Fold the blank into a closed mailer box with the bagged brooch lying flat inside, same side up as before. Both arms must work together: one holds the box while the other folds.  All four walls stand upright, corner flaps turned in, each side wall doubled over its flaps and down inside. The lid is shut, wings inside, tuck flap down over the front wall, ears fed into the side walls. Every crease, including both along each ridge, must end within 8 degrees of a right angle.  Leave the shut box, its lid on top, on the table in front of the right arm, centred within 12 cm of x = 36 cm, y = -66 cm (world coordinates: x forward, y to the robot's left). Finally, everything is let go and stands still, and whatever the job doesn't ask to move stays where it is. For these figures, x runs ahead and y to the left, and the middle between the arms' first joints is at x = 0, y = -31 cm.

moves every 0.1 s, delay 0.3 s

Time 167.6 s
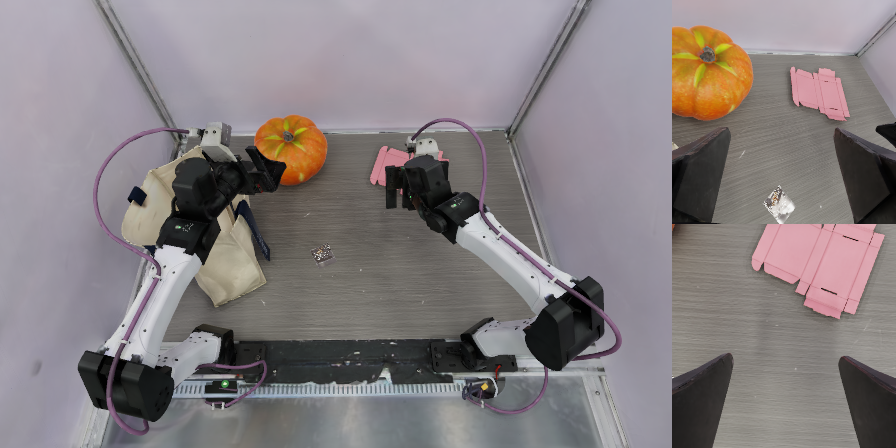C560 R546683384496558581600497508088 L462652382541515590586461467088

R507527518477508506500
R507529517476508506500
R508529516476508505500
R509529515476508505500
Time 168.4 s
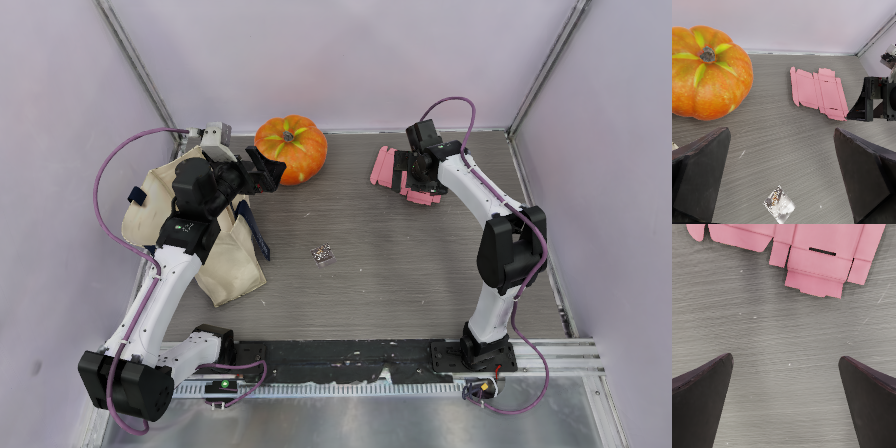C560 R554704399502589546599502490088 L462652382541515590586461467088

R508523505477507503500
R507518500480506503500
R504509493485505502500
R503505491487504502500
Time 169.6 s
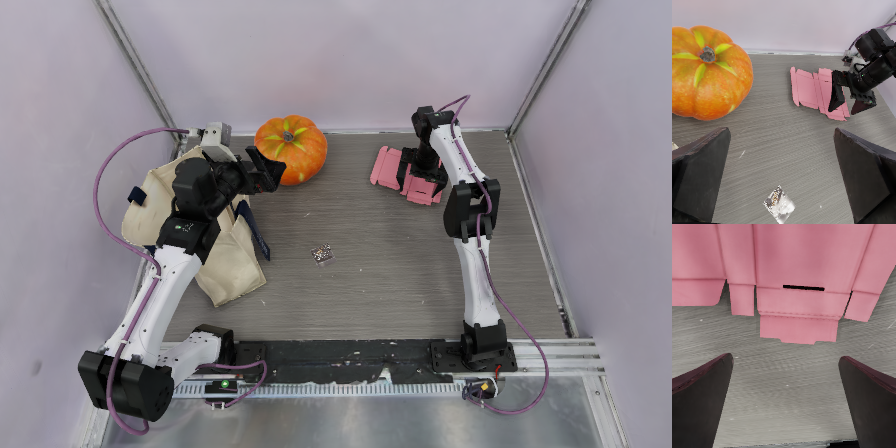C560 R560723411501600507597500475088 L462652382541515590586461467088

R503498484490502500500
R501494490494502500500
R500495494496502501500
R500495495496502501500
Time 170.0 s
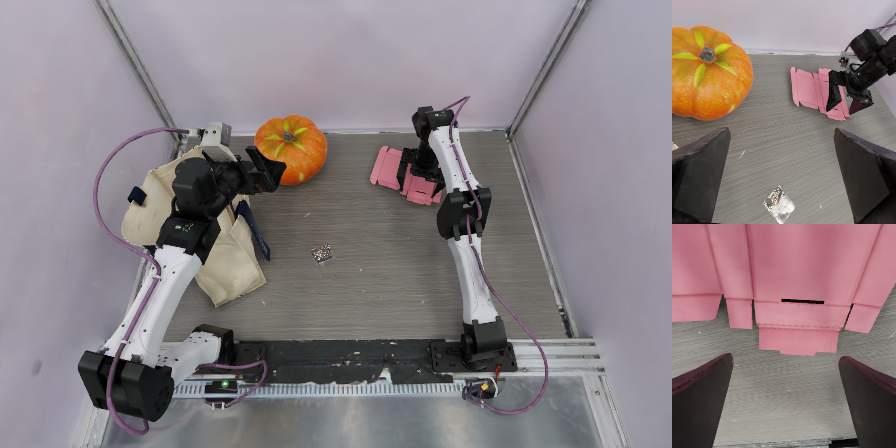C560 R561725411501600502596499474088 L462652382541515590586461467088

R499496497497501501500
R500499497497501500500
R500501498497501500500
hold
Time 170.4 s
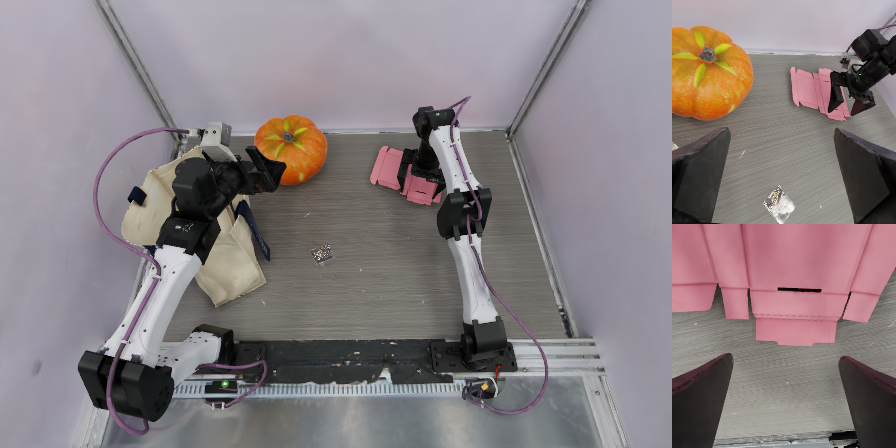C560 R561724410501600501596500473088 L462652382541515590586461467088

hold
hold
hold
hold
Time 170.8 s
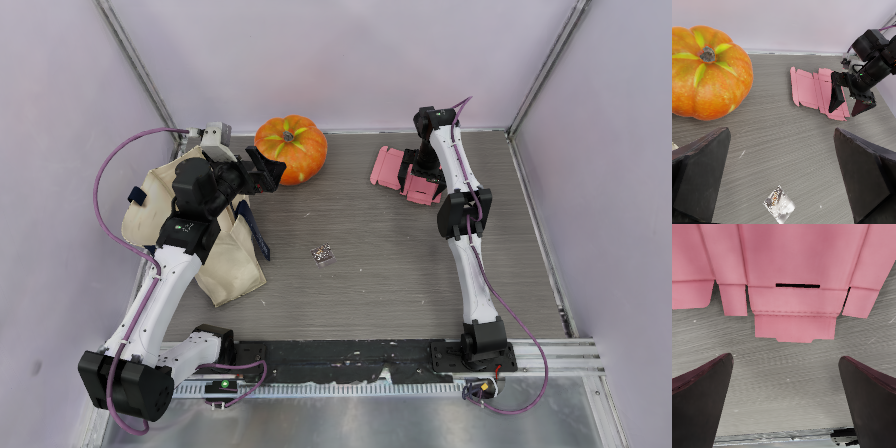C560 R561724409500600499596500472088 L462652382541515590586461467088

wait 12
R502507499500501500500
R503513499
R504518499
R504518500502502500500
R501501517511502501500
R500492522514502502500
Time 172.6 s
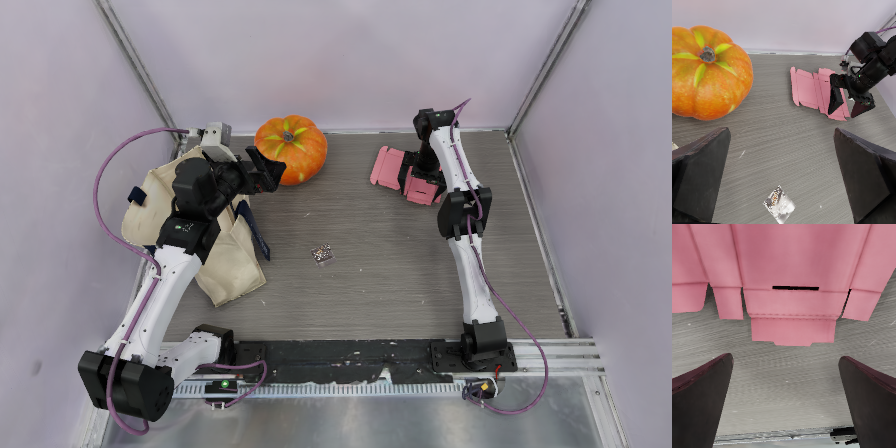C560 R562728406501600493596497472088 L462652382541515590586461467088

R499490519512502502500
R499493514509501501500
R499496510508501501500
R498497509507501501500
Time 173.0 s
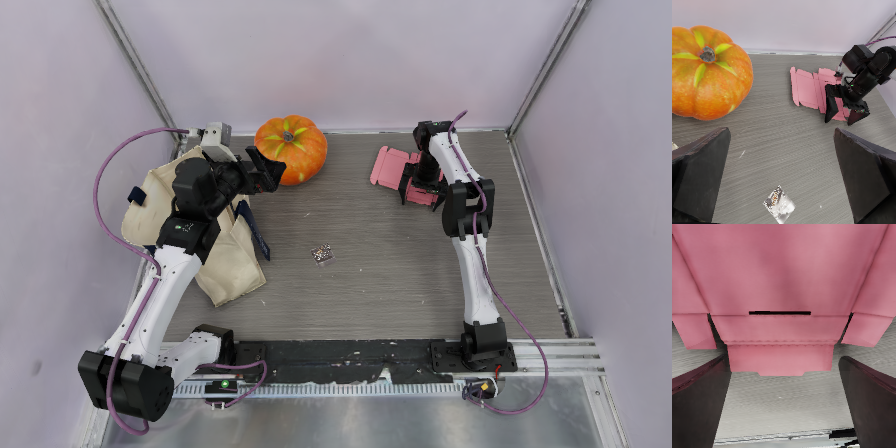C560 R563734405501600492596496471088 L462652382541515590586461467088

R498496508506501501500
R498496508505501500500
R498496508505501500500
R499496508505501500500
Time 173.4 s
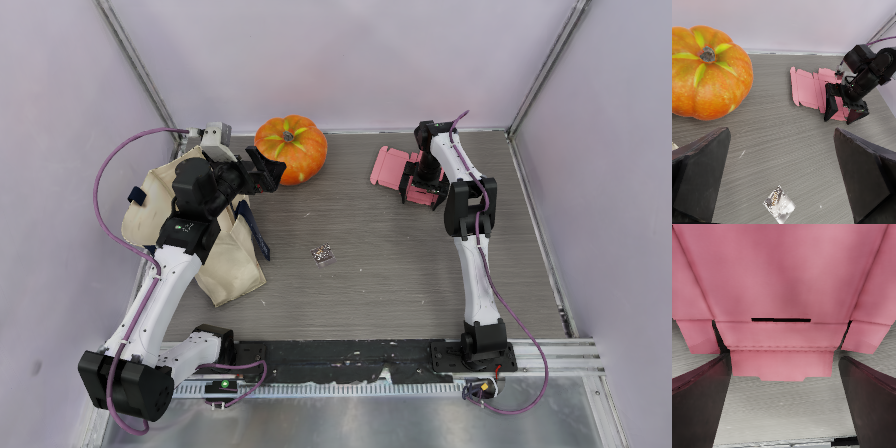C560 R563735406501600494595498470088 L462652382541515590586461467088

R499496508505501500500
R498496508505501500500
R498496508505501500500
R499496507505501500500
R500496505503500500500
R500496503
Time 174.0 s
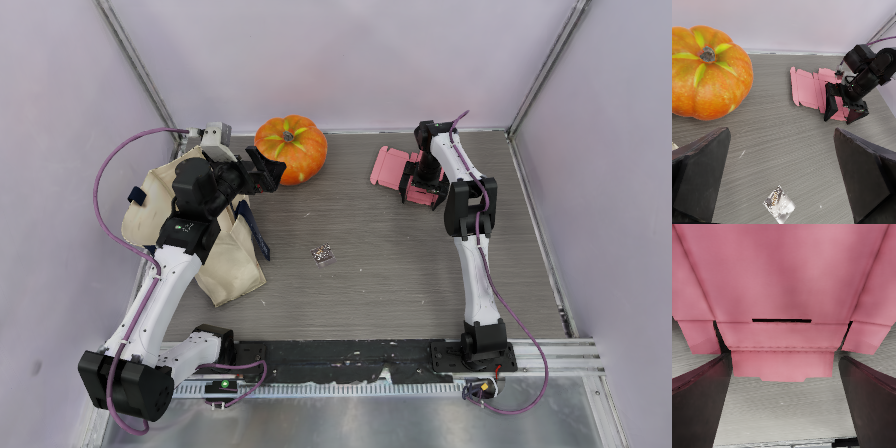C560 R563735407500600495595498470088 L462652382541515590586461467088

R500496501
R501496499
R501496499
R501496499
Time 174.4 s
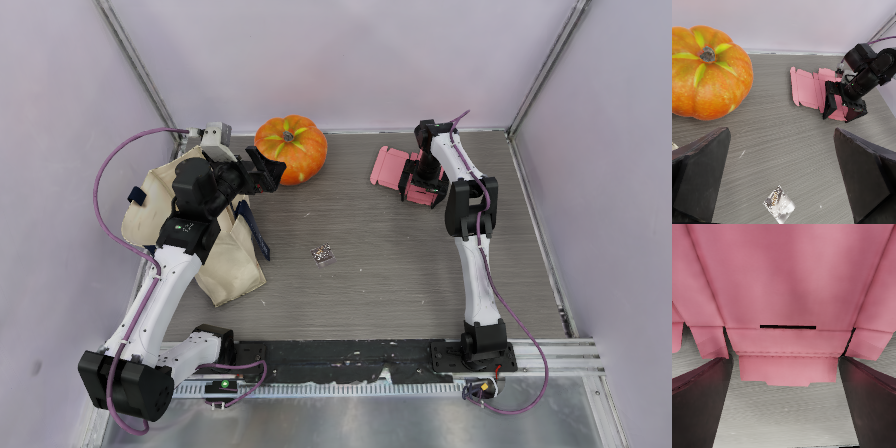C560 R562735408500600499595500469088 L462652382541515590586461467088

R501496499
R501496499
R501498498
R501499497
R501500497
R500501498
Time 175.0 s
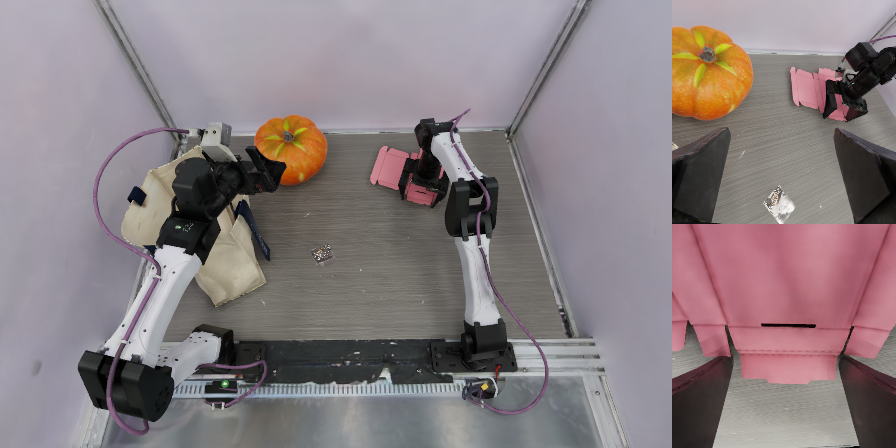C560 R563734409500600500595500469088 L462652382541515590586461467088

hold
hold
hold
hold
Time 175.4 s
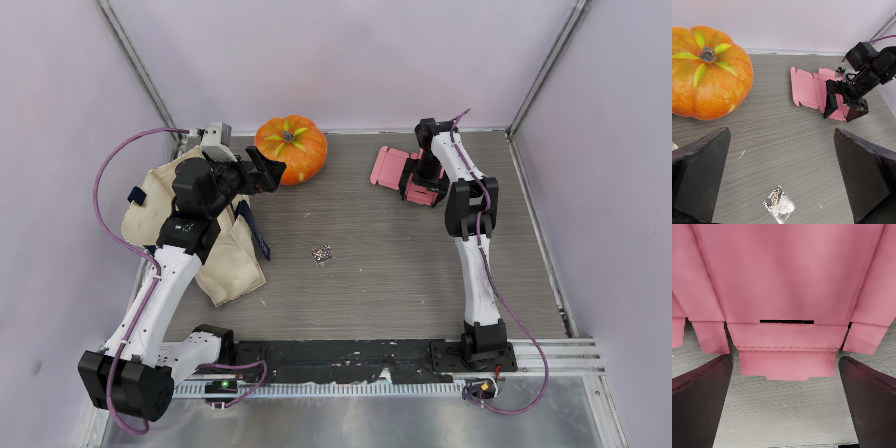C560 R563734408500600499595499469088 L462652382541515590586461467088

R500501500500500500479
R500501500500500500479
R500501500500500500484
hold
hold
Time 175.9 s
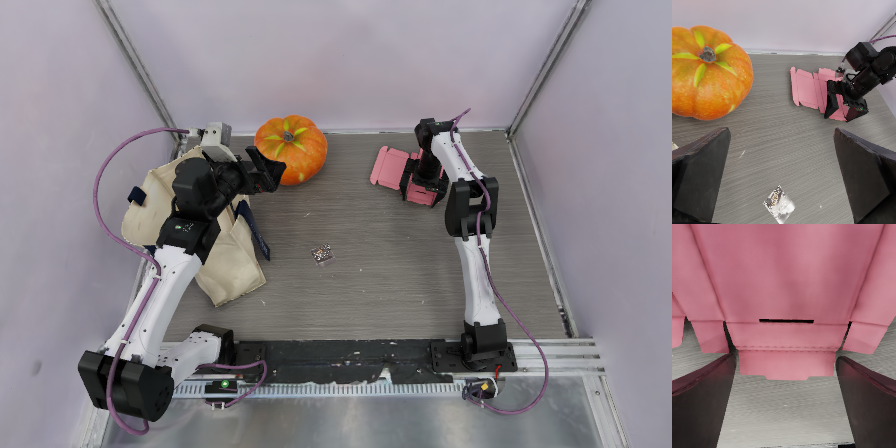C560 R563734408500600499595499469076 L462652382541515590586461467088

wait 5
R498501493500508501500 L508504498498500503460
R495501487500516501500 L516508495496500506460
R493500481500523501500 L523512494494499508460
R490498484502527501500 L524512494493498510486
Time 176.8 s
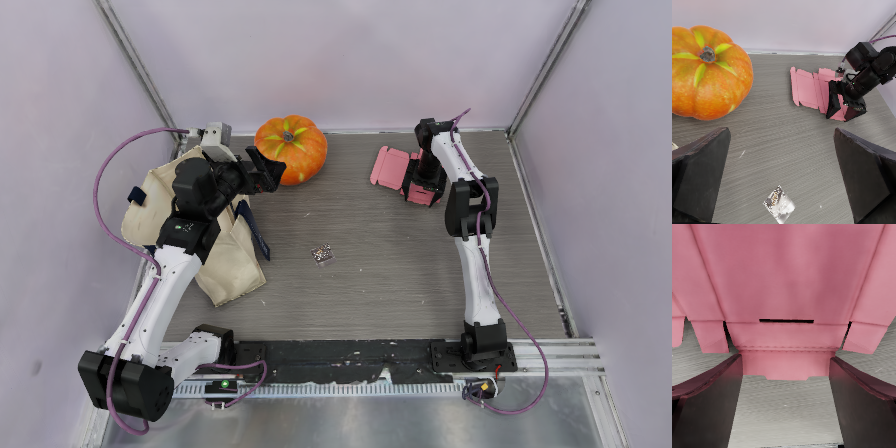C560 R563734408500600499595499469069 L462653382541515590586461467084

R489499489504529501500 L519507496494496511491
R487499490504530501500 L517501497496495511500
R486500490504531501500 L516499497497495510500
R485501489504531501500 L516500496497495510500
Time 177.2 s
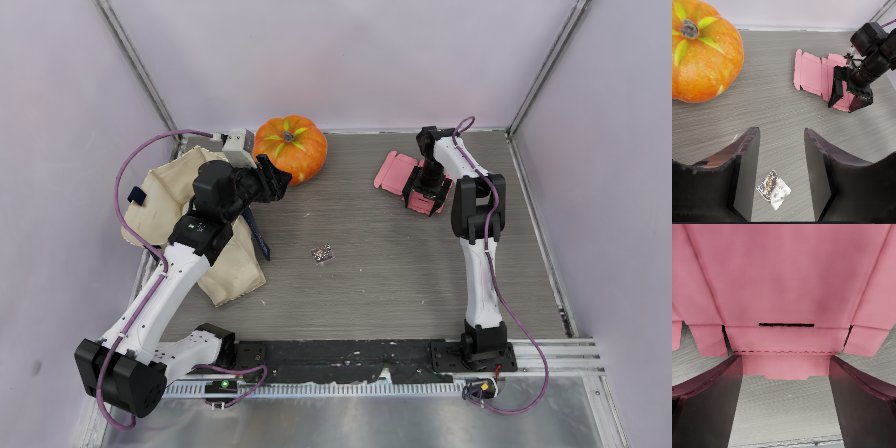C560 R562734400500600495588497453069 L471659379543526587587464467038

R484501488503531501500 L516502497496495511500
R485501488503531501500 L517502497496495511500
R485501488503531501500 L517501497496495510500
R486502486502531501500 L517502496496495510500
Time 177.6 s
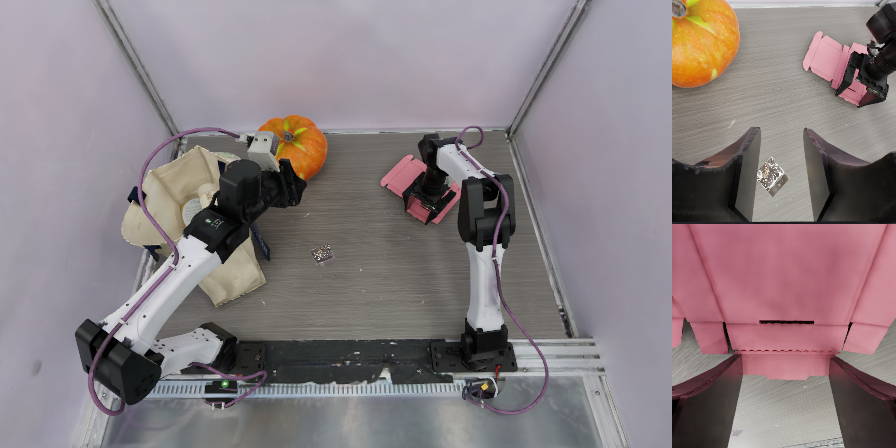C560 R560734393500600496570497429069 L480664376539537584591472470037

R486501486502531501500 L517502496495495509500
R486501486502531501500 L518501496495495509500
R486502486502531501500 L518502496495495509500
R487503485501531501500 L518502496495495509500
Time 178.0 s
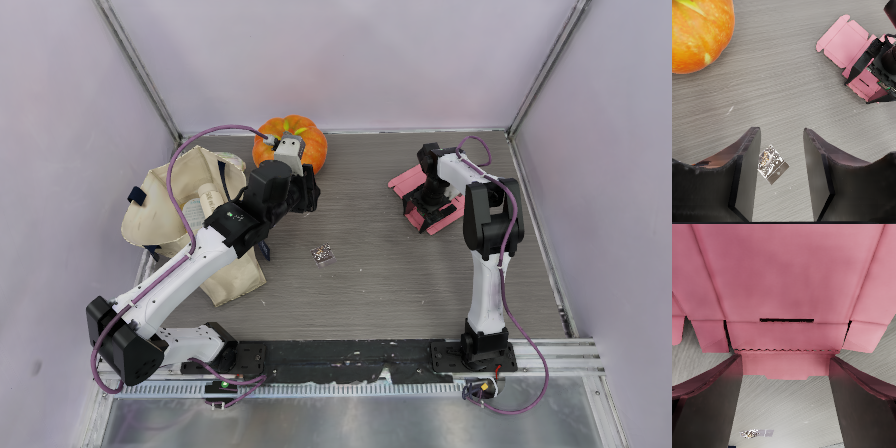C560 R558733388500600497552498415069 L487667374535545582594480471037

R487503485501532501500 L517503495495494509500
R488503484500532501500 L517503495495494509500
R488503485500530501500 L516503495495494508500
R489503487500527501500 L513502496496495507500
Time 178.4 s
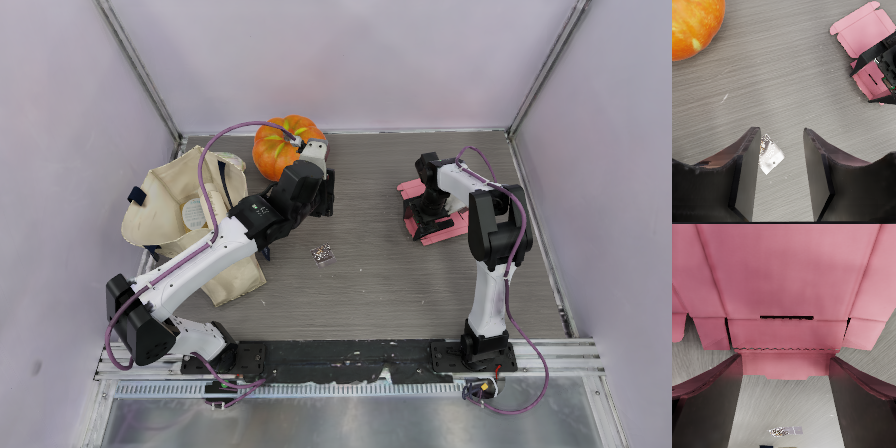C560 R555733382500600499528499404069 L495671373530553579595488472037

R491504489500524501500 L509500497496495506500
R493505493500518500500 L503497498498495504500
R494505494499515500500 L502495499499495503500
R495505495499513500500 L502494499500496503500
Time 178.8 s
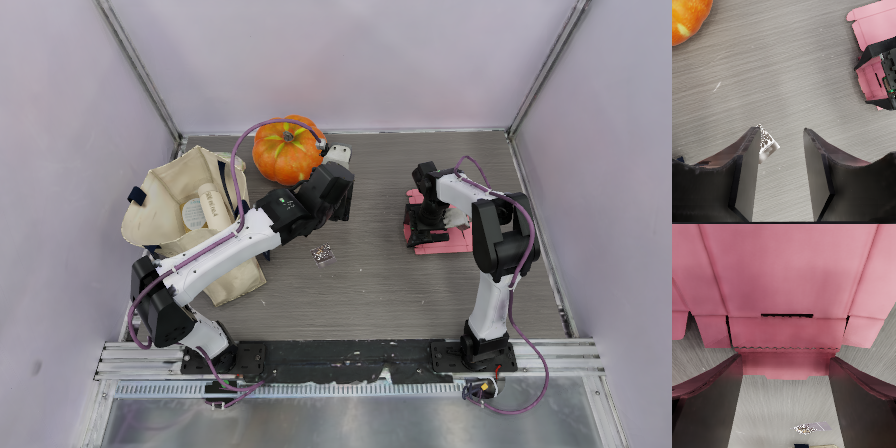C560 R553732377500600500503500400069 L502674371524561576596495474037

R495506493499512500500 L504494499500496503500
R496506491498512500500 L506494499500497503500
R496505491498511500500 L506495499499497503500
R496505491498511500500 L505495500499497503500
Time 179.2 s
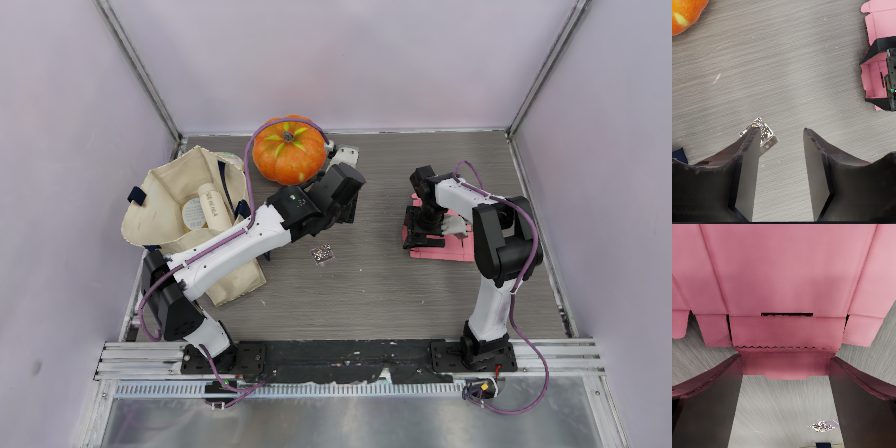C560 R551732375499600501489501401069 L504676369520564574597498475037

R496505493498509500500 L502494501500496502500
R497505494498506500500 L499493501501497501500
R496505496498505500500 L497492501502497500500
R496506496498504500500 L497490502502497500500
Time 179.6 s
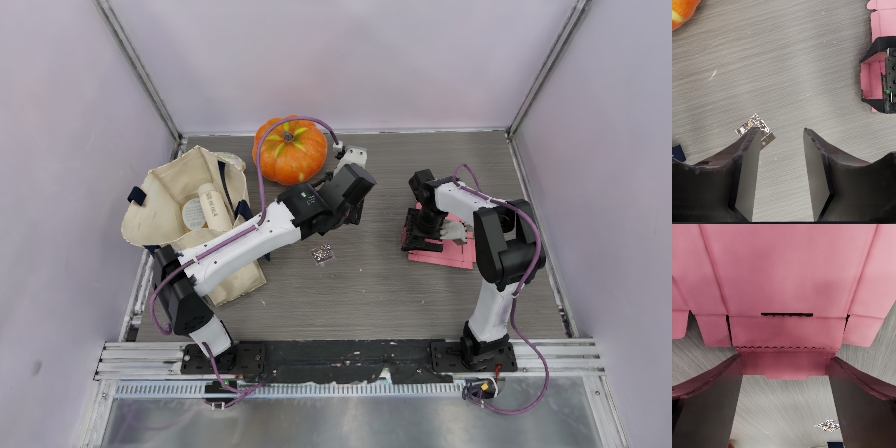C560 R551732374499600501482501402069 L506677369518566572597500475037

R496505496498503500500 L498490502502497500500
R497505496 L498490502502497500500
R498504497 L499491502502497499500
R499504498 L499495501
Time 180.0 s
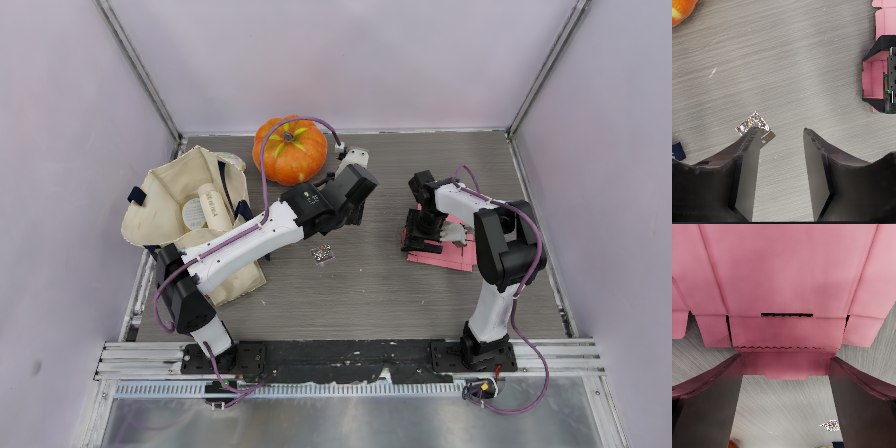C560 R551732373499600501479501402069 L506677369517567572597501476037

R499503499
R499503499
R499503499
R499502499
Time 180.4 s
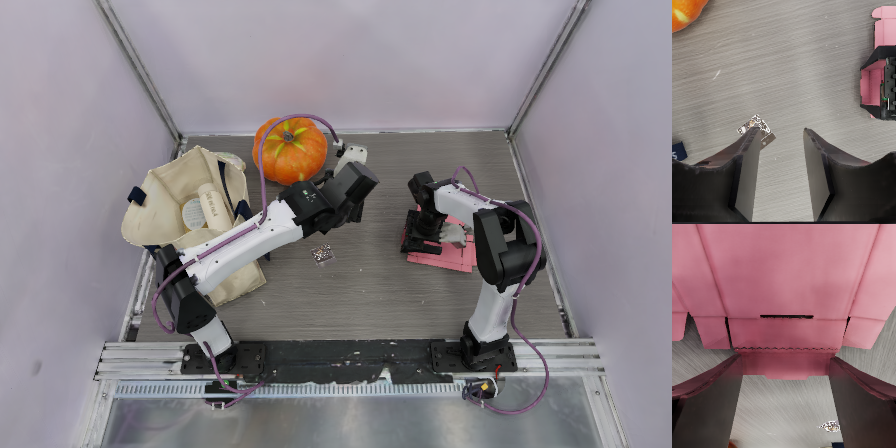C560 R550733373499600500479500402069 L506675369516566574598501478037

R499502499
R499502500
hold
hold
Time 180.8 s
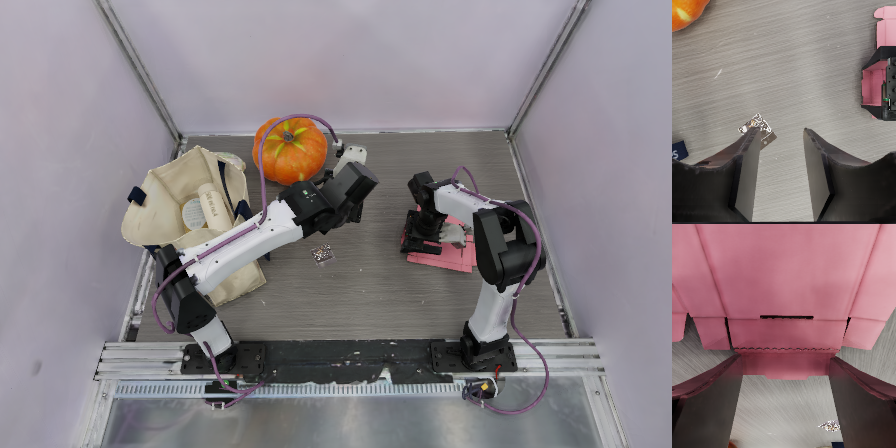C560 R550733373499600500479500402069 L506675369515566574598501479037

hold
R500498501
R499498501
R499498501
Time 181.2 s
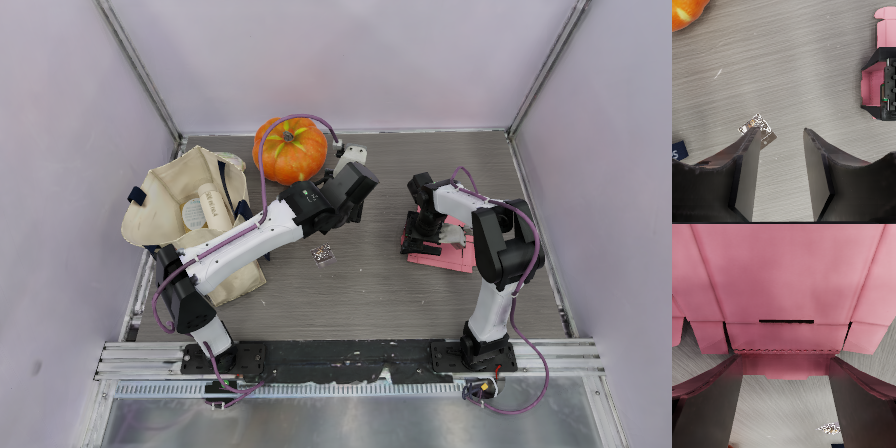C560 R550734372499600499479499402069 L506675369515566574598501479037

R499498502
R499498502
R499498502
R499498502
R499498502
R500499501501500500519
R500500500501499500519
R500497499501499500515
R501493499
R503482498
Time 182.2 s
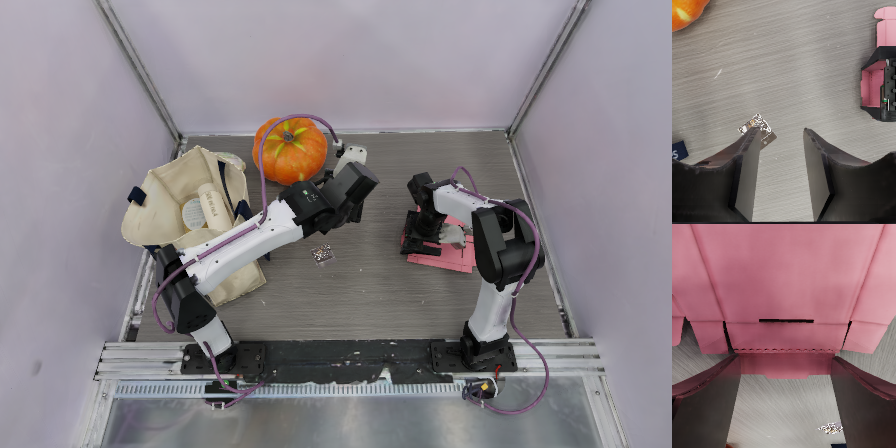C560 R550734372499600499479499402079 L506675369515566574598501479037

R506471498
R505471500
R505476501
R504486499
R504493497
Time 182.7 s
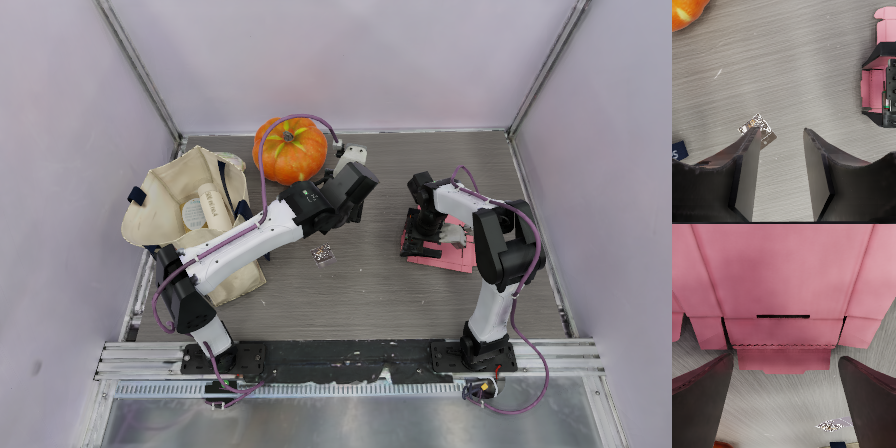C560 R550731372499600499479499402087 L506675369515566574598501479037

R504494498
R504494499
R503494500
R502495501
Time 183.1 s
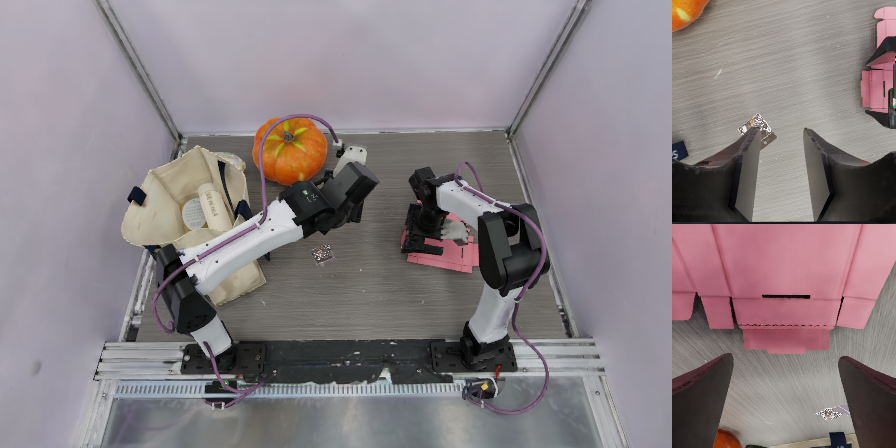C560 R550728372499600500479499402087 L506675369515566574598501479037

R501495502
R500497501501497501500
R500499500500497500500
R500501499500497500500
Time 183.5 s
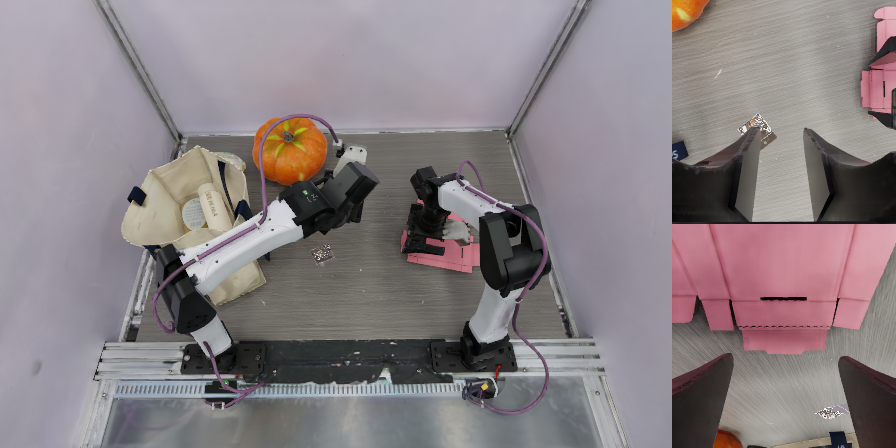C560 R551727372499600499478499402087 L506675369515566574598501479037

R499501499500497500500
hold
hold
hold
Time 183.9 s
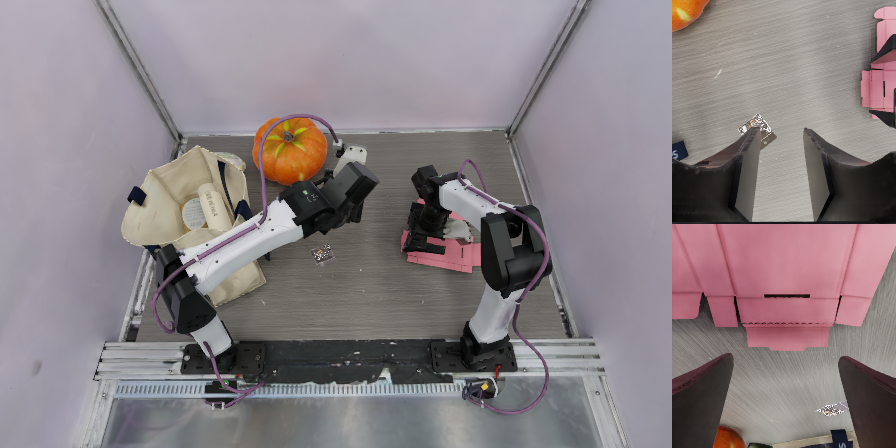C560 R551726372499600500478500402087 L506675369515566574598501479037

hold
R506501500504493499460
R512501499508486498460
R517502497511480497460
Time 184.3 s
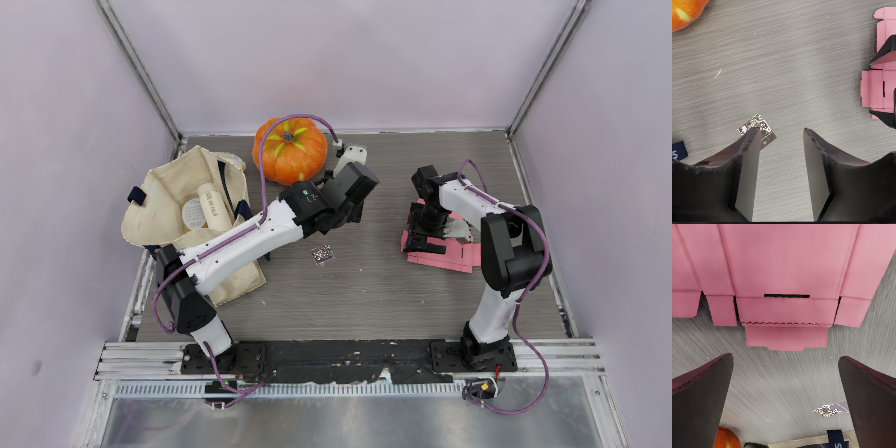C560 R551726372499600500480500402087 L506675369516566574598501479037

R521503496513477496460
R523505498515475495460
R522506500516474495469
R522506501516474495492
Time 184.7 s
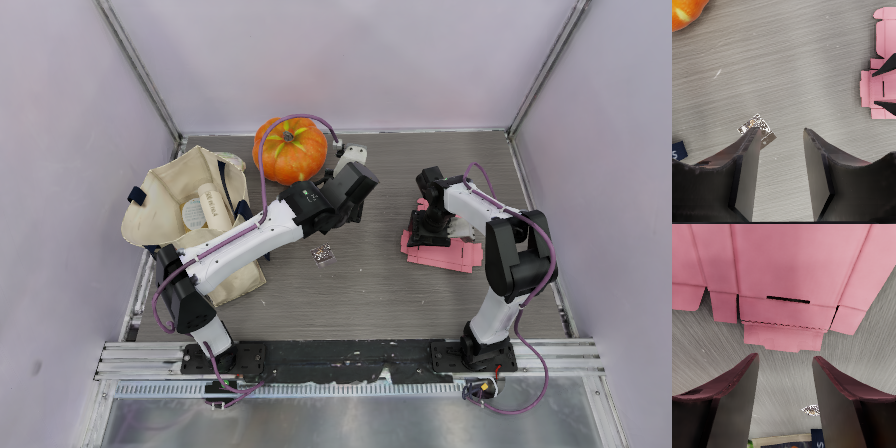C560 R553725371498600505492505400038 L506675369516566574598501479037

R522505503517474495500
R521505504517473495500
R520505504517473495500
R518504504517472496500
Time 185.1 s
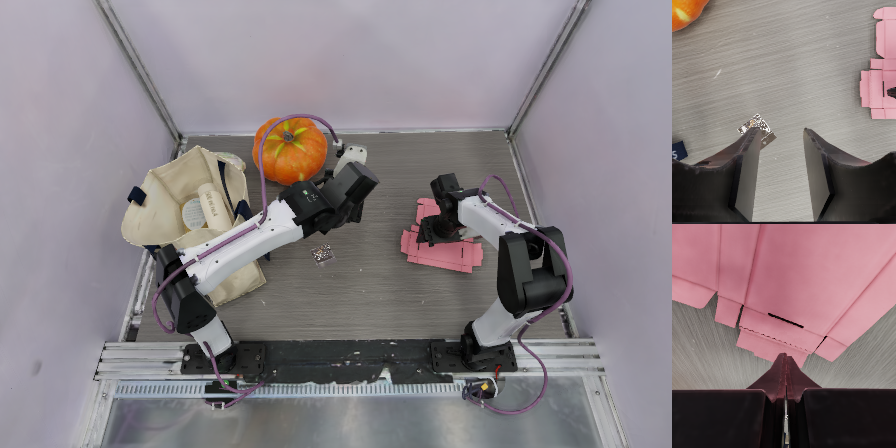C560 R561725369497598519518520404000 L506675369516566574598501479037

R516504504518472496500
R516503503518472497500
R515503503518471497500
R515502504518471497500
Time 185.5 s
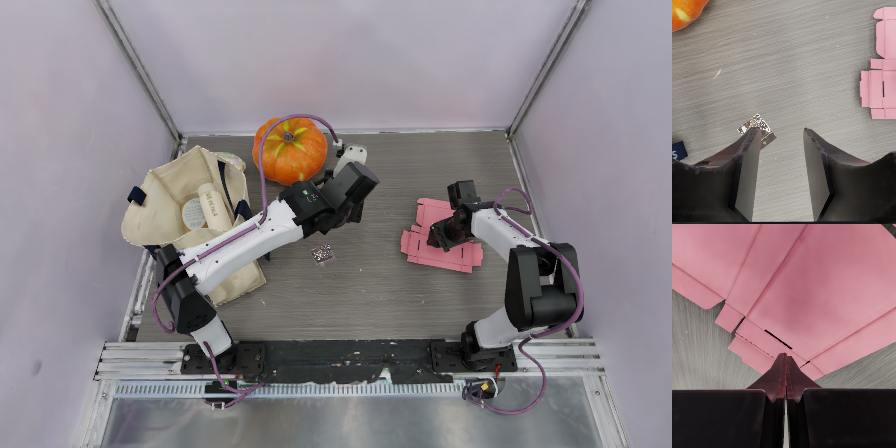C560 R567726368496595530537530412000 L506675369516566574598501479037

R514502504518471497500
R513502504519471497500
R513502503519470497500
R512501503519470497500
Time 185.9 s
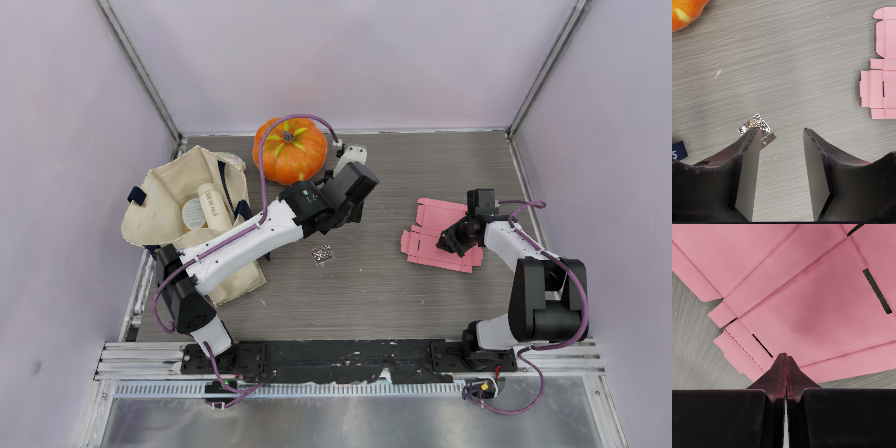C560 R574726367488590542559540430000 L506675369516566574598501479037

R512500503520470497500
R511500503520469497500
R511500502520469497500
R505508503516476498500
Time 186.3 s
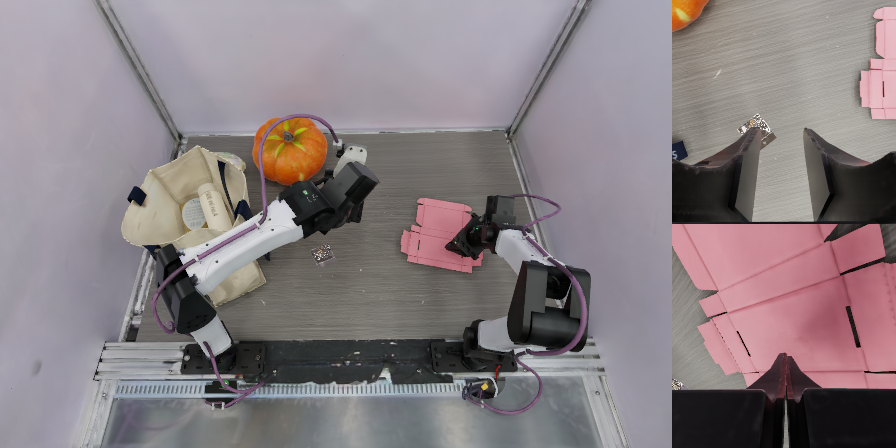C560 R579726367479584550574547452000 L506675369516566574598501479037

R499516503511483500500
R494523502507489501500
R493522502504493502500
R495517503504496501500
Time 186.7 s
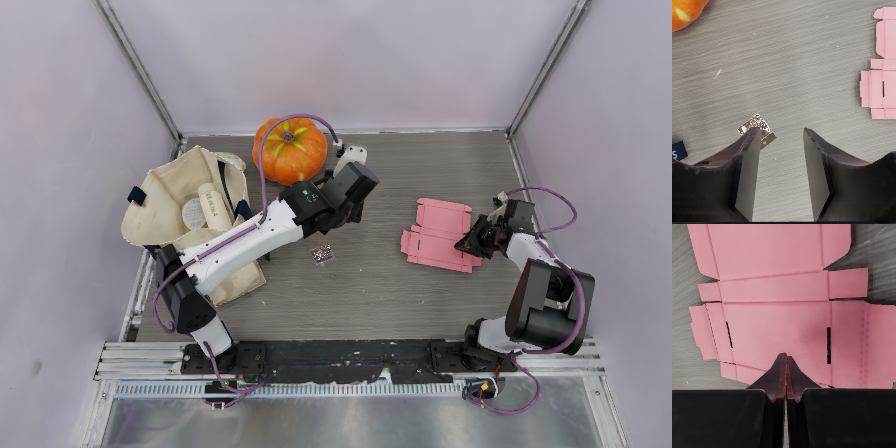C560 R584726367471578555583549473000 L506675369516566574598501479037

R496513505505497501500
R496513504504498501500
R495515503503498502500
R495515502502498502500
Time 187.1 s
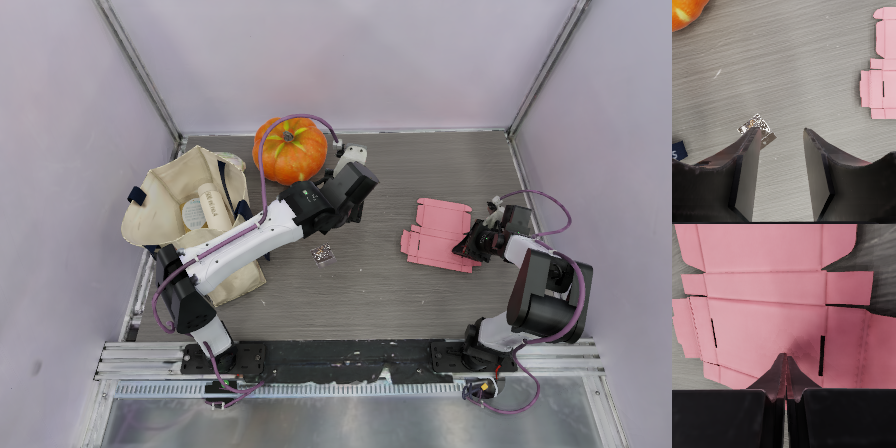C560 R583731366468577555584549479000 L506675369516566574598501479037

R495515502502498502500
R495513501502498502500
R495513498
R496513497
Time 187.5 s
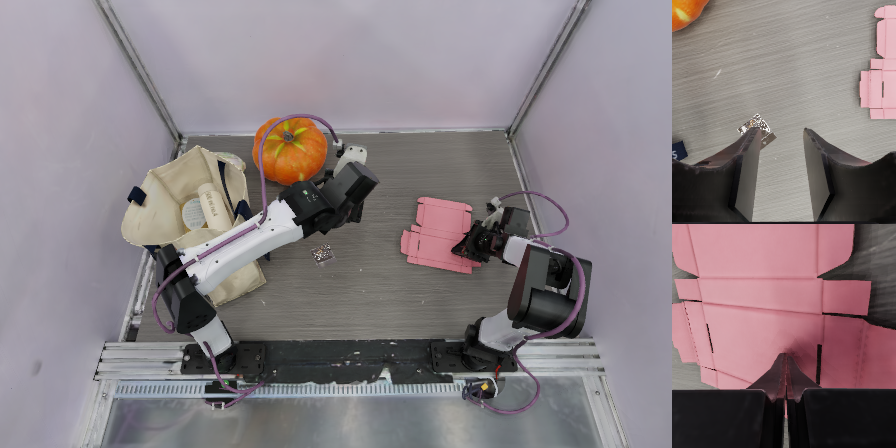C560 R583733368468576556584550481000 L506675369516566574598501479037

R496513495
R497513495
R497513495
R497513494
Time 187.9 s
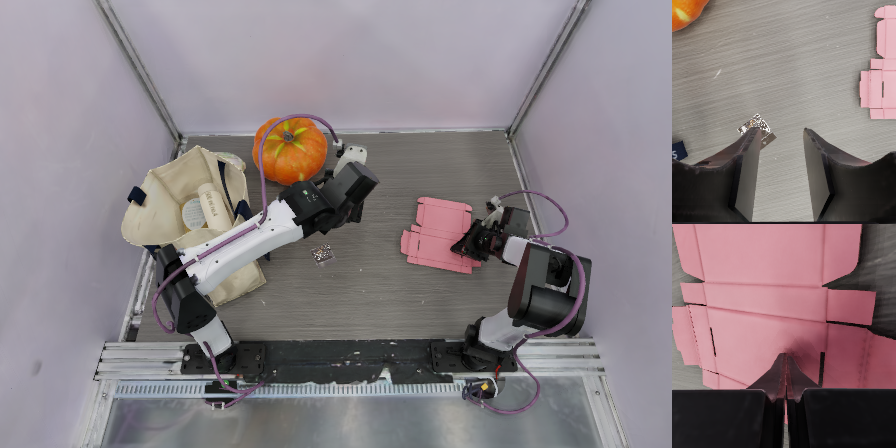C560 R583733369467575558584551482000 L506675369516566574598501479037

R498513494
R498513493497500500500
R498513493497500500500
R490513491497501500500 L505513498498501498500
